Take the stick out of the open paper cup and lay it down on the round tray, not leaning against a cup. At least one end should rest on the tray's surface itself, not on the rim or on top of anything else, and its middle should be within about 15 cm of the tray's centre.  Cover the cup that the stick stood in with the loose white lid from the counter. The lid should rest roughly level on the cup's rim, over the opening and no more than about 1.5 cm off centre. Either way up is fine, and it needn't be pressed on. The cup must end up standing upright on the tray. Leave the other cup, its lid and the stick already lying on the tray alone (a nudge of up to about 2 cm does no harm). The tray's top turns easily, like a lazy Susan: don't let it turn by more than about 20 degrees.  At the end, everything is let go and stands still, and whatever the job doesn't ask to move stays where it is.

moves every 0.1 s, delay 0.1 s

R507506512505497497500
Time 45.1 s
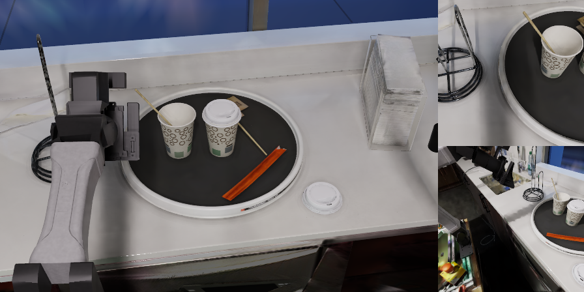C542 R450680448498563578600502502073

R513512523510494495500
R519525527511492492494
R520540524507490491495
R512538515502490492500
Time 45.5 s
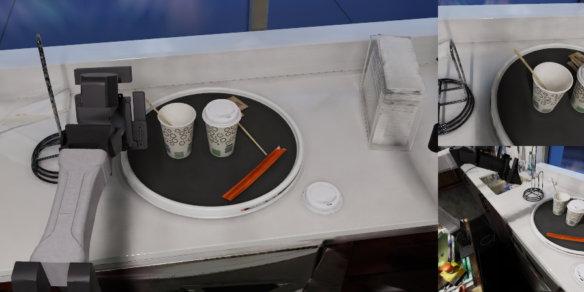C542 R456679460498545589600495505065

R511536515502489492500
R512536522506489492500
R512537518503491493500
R512548518500490493492
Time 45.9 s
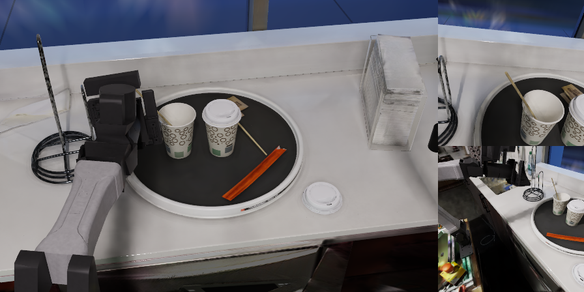C542 R461681467495532595598486510068

R512548523502489492492
R510544518500491494500
R509548516499491494500
R509543518502490494500
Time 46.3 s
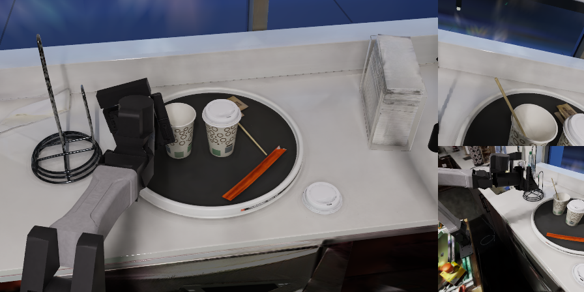C542 R465686476490522597596477515060

R511543517502491494500
R506544508497493496500
R503542506496493497493
R503536506498494497493
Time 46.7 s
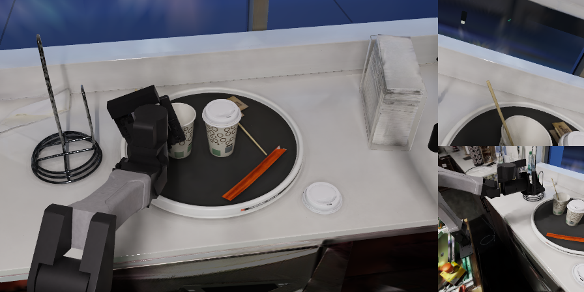C542 R468689482485514598594470518053

R505536507498495497500
R505539504496496498500
R504539503495496499500
R504536502495496499500
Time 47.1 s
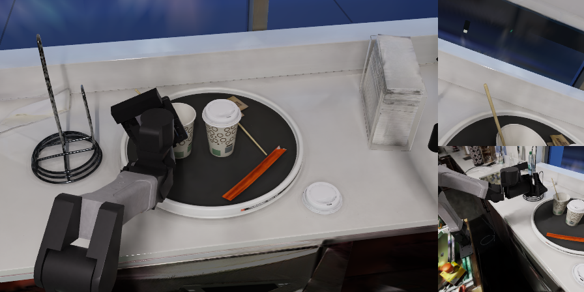C542 R470691485483509598592466519052

R504535503495496499500
R504535503496496499500
R503533502496497499500
R502531499495498500500
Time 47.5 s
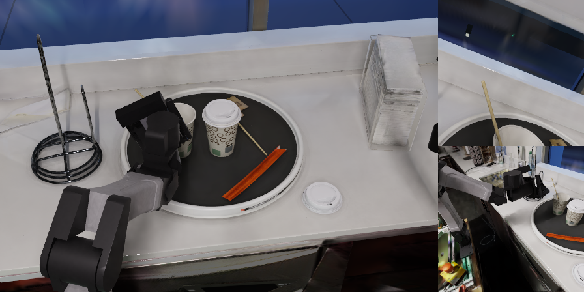C542 R471692487481506598591464520052

R501531497494498500500
R501530496493498500500
R501531496493499500500
R501531496493499501500
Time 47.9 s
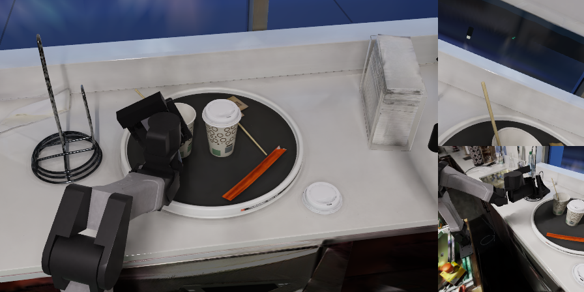C542 R471693487480506598591463521052

R501527496494499501500
R501517498496499500500
R500505499
hold
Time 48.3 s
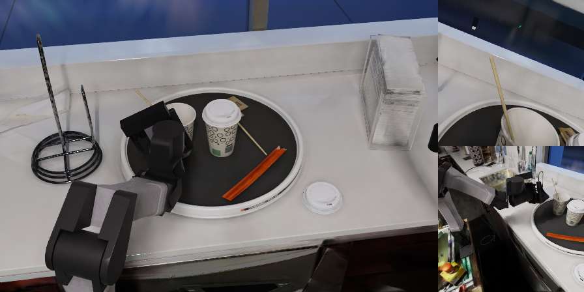C542 R472700487479511597591465524052

hold
hold
R496499511502500499500
R493498522504499498500
R491498535506498497500
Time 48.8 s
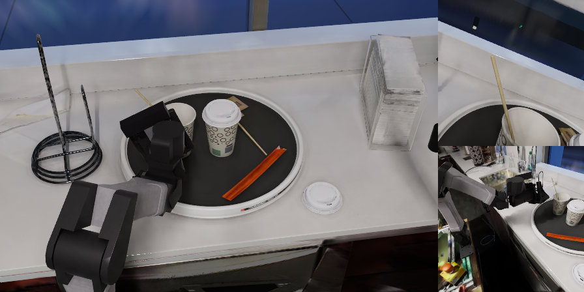C542 R472702488478512597590465524052

R488491544509497496500
R488482542510497495500
R488480539509498496500
R490480536509499496500
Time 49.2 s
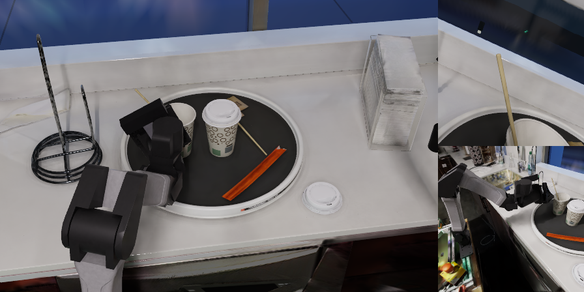C542 R469705499474509596588461527052

R491481534508500497500
R492484528507501497500
R494484525506501498500
R495484522505502499500
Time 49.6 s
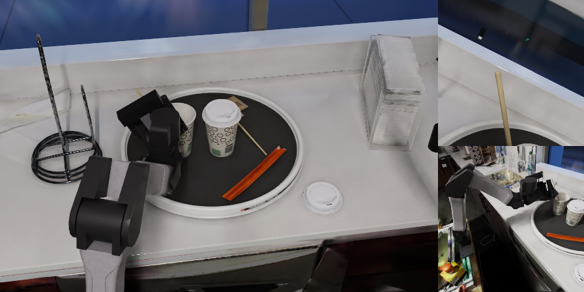C542 R466704507472506596587458528052

R495483520505502499500
R495484518504502499500
R495486518504501499500
R495488517504501499500
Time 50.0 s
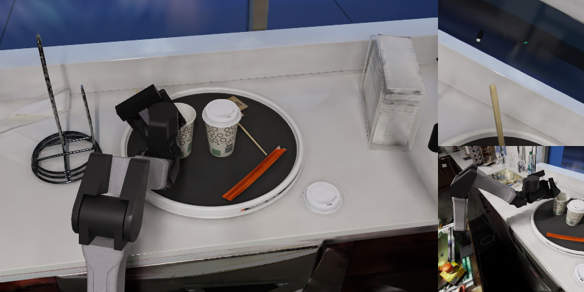C542 R466703511472505596586457527052

R495489517503502499500
R494489515503502500500
R495487512503501500500
R496486510504501500500
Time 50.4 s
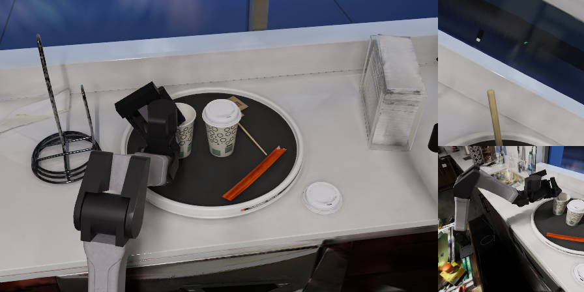C542 R465704513472505596586457527052

R497487509504501500500
R497487508503502500500
R497487508503502500500
R497488506503501500500
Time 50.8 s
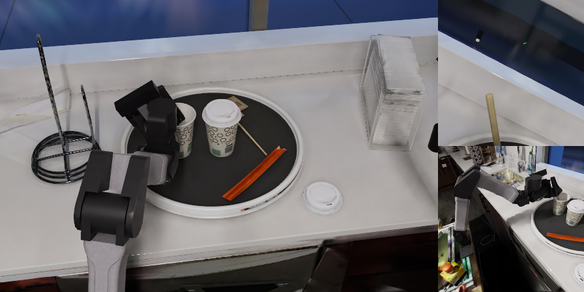C542 R465702514473504596586457526052

R498493504
R500499502
hold
hold
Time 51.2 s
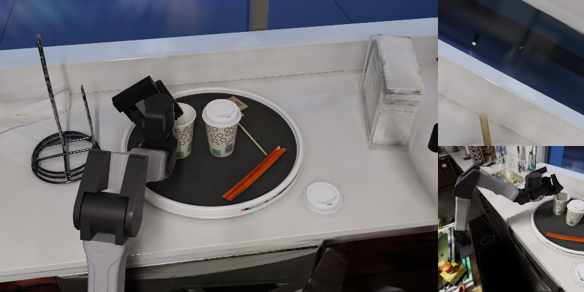C542 R464701515474502596586456525052

hold
hold
hold
R500499500500500500460
R500499500500500500460
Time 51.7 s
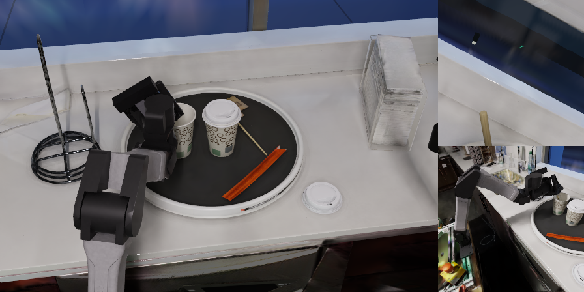C542 R464701515474502596586456525038

R500499500500500500463
R500499500500500500485
hold
hold
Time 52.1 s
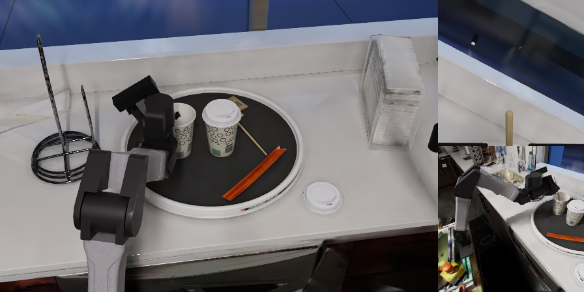C542 R465700516474502596586456524002

hold
R498492499
R496483499
R494469498
R493455497
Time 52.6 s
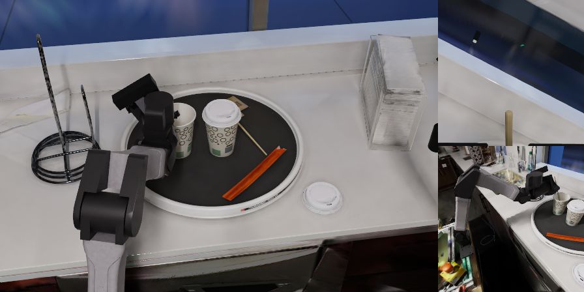C542 R464700516474505596587457526002

R491432496504500499498
R490411495507500499498
R493416494510501498498
R494410492511501498498
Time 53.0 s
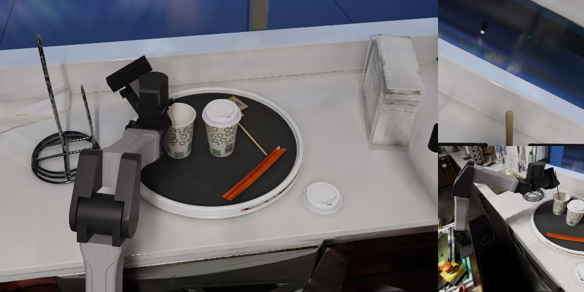C542 R461687517473508596586458528002

R493415491507501499498
R495435493506501499498
R497450493508501499498
R500470491505501499498
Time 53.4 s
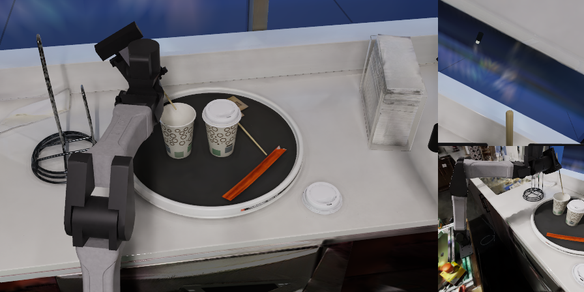C542 R458670517473505596586457527002

R501481492503501499498
R501480492504501499498
R501479492504501499498
R501480492504500499498
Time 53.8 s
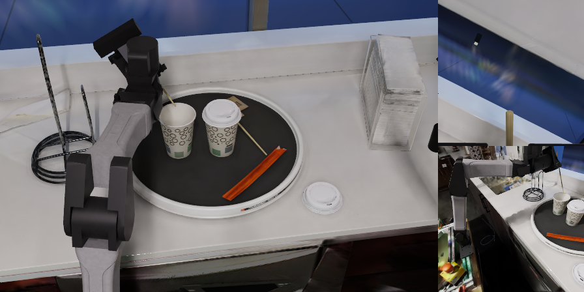C542 R459670517473505596586457526002

R500482493503500500498
R500490496
hold
R501504502
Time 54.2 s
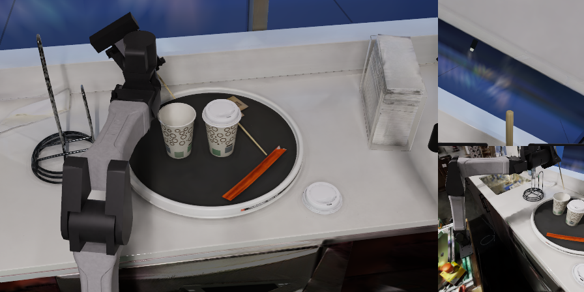C542 R458664515474502596586456524002

R501505502
R501504502
R501504502
R501504502
R501503502
R500503502
R500504502
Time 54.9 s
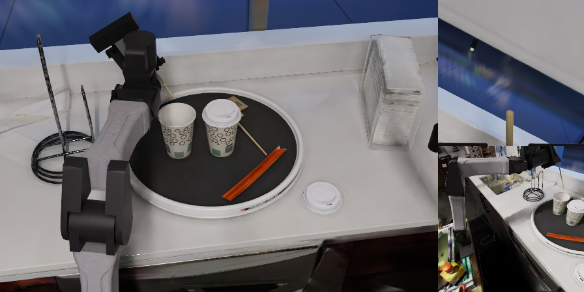C542 R458664515474502596586456524002

R500505502
R500505502
R500505502
R501505502
R501505502
R500505502
R500504501
R500503501
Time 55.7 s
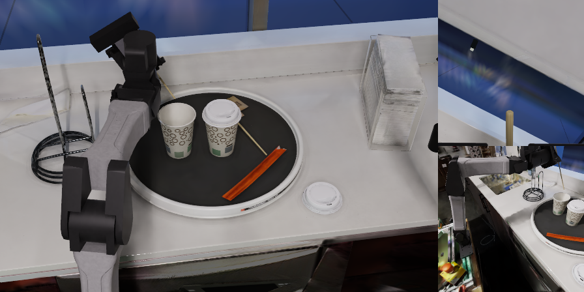C542 R459665515474502596586456525002

hold
hold
R505504489497499494498
R510507478494498489498
R512508467493496482498
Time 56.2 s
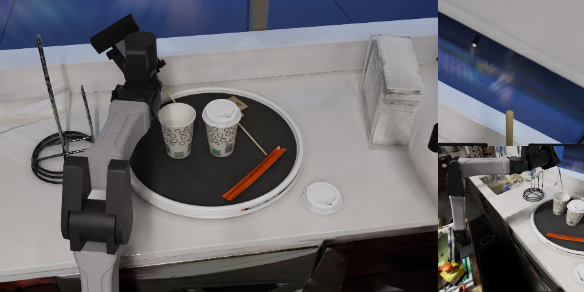C542 R459670514473510596585456528002

R517503458494494477498
R517500455495493474498
R515503458496492473498
R511514465495491473498
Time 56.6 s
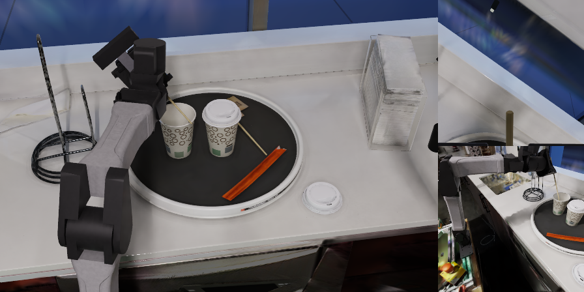C542 R464675503473528592574445538002

R510526470493491473498
R507519479496493480498
R506522483496494481498
R507524485496495480498
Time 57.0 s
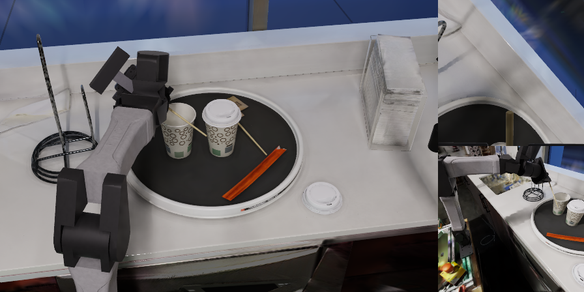C542 R466684497472541587558435549002

R507526485495496482498
R505531487495497481498
R504535490495497481498
R503540491493496481498
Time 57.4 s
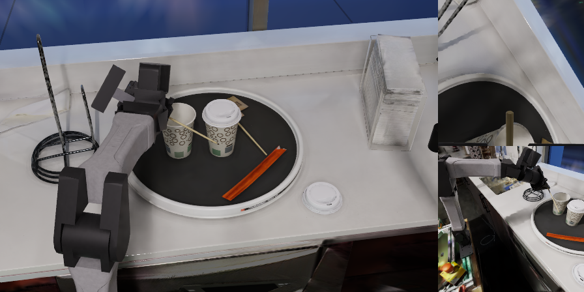C542 R468695495477552583546431556002

R500543494493496481498
R501548495492496480498
R501555495490496481498
R502558495489496481498
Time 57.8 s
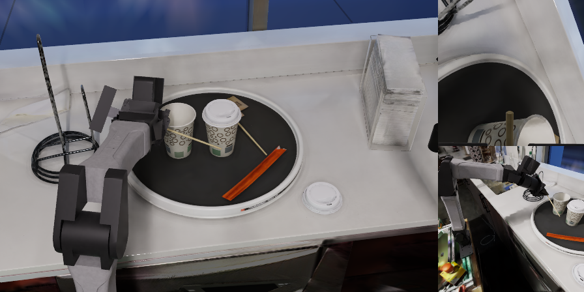C542 R468706494483560578532429562002

R503555496490496482498
R503550496491497483498
R502536495494497488498
R502530496495498491498
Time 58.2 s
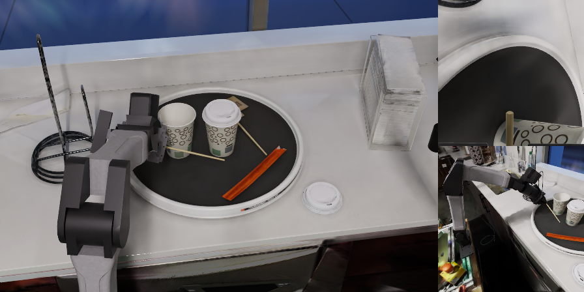C542 R468719495490568572520430569002

R502527498497498494498
R502528500497498495498
R500528497496498496498
R500526496496499496498
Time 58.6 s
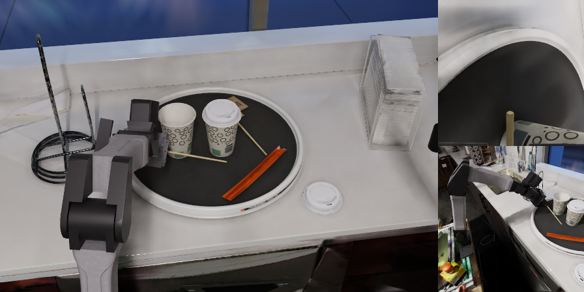C542 R470724497491569572517430569002

R500522496497499497498
R499521496497499497498
R499522496497499498498
R499521496497499498498
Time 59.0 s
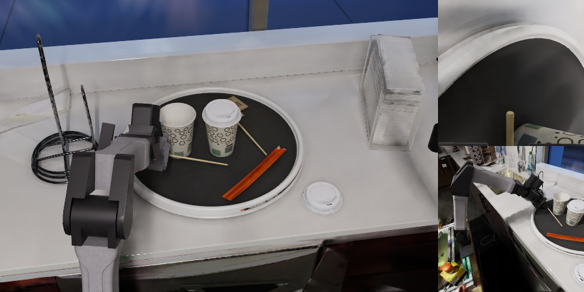C542 R470727498492569572517430569002

R499521496497499498498
R499518495497499498498
R498515494497499498498
R498512493498499498498
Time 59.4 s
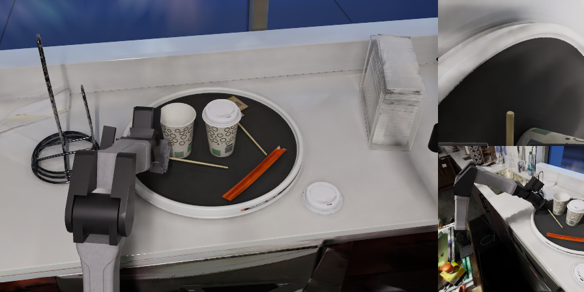C542 R470730499492570571517430570002

R499510494498499498498
R498511493498498498498
R498512493497498498516
R498510493498499498516
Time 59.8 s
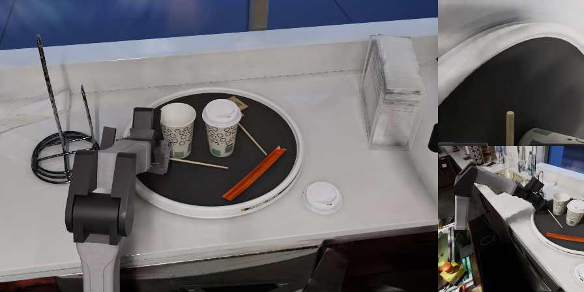C542 R470731498492570571516431570004

R499505496499499499514
R499502498
R500501498
R500501498
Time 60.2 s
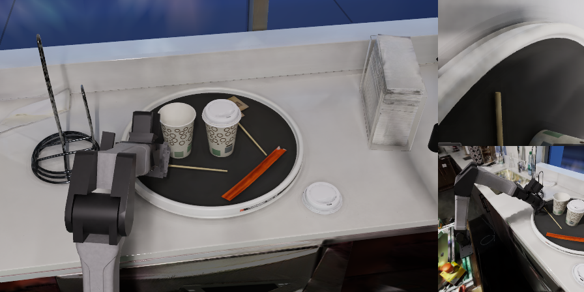C542 R470732498493571570514431571018

R500501498
R500501498
R500501498
R500501498
R500501498
R500501498
R500501498
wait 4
R500488498
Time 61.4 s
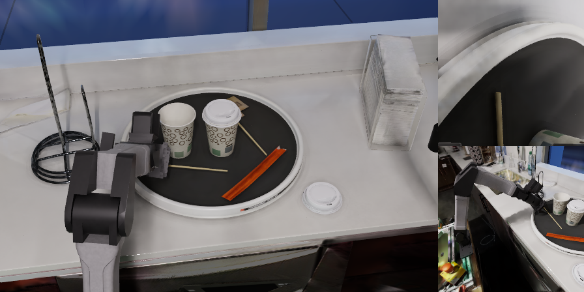C542 R470732497493571571514431571018

R500475496
R504456495501502502500
R507439499505504503500
R517434505512510507500
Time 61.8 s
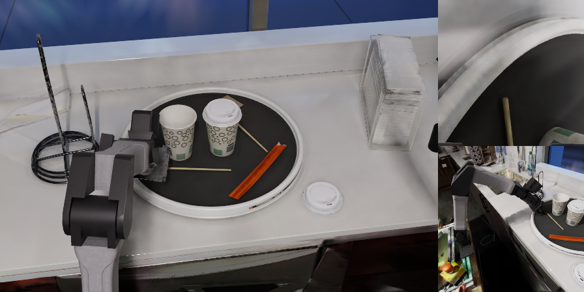C542 R470732490493579562516440578017

R526432510518516509500
R535440507518520511500
R538450504517522513500
R537459500515522513500
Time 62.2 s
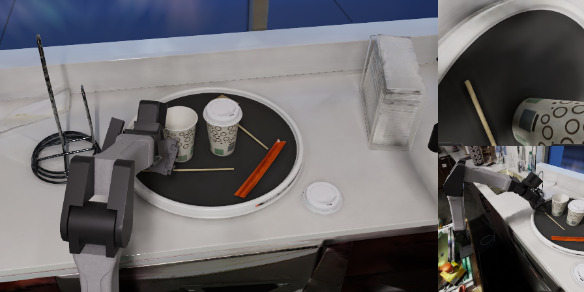C542 R478722489499572570535435567017

R536465497514522514500
R535469494513522514500
R535471493513522513500
R536472492513522513500
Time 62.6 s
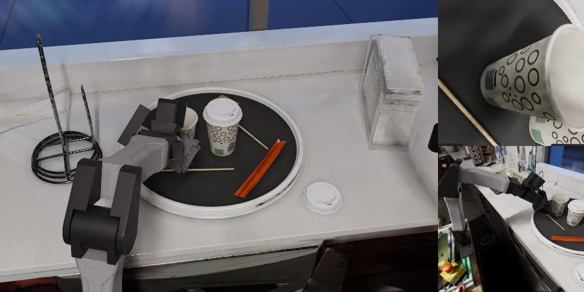C542 R489719486506566574558437551017

R536472492513522513500
R537473492513522513500
R537474492513523512500
R537476492513523512511
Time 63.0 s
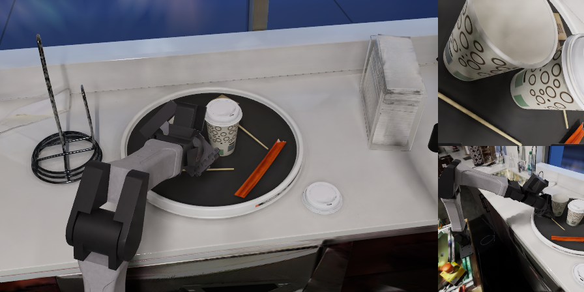C542 R499718482514563576576444532017

R538477492513523512511
R539479491513523511516
R539481491513523511509
R539484491512523511516
